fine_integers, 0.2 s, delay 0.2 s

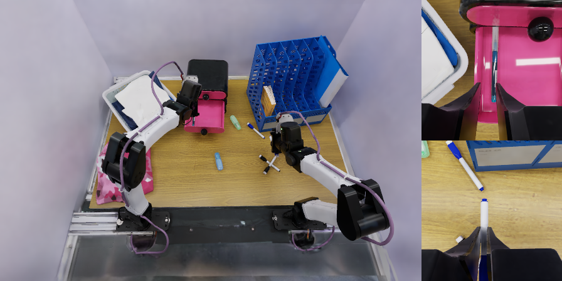R 309 -233 86, 76 9 -64, 12 -99 0, 8. L 437 123 160, 75 -2 -66, -3 -100 0, 19. Camera -170 42 962, 49 0 -87, -1 -100 0
30921,-23303,8599,-27968,-1612,-13024,827,43673,12311,15959,28472,-476,12967,1944

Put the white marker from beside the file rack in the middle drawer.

31048,-20517,15564,-28212,-498,-13465,56,37161,14969,17452,28645,1504,13122,2022
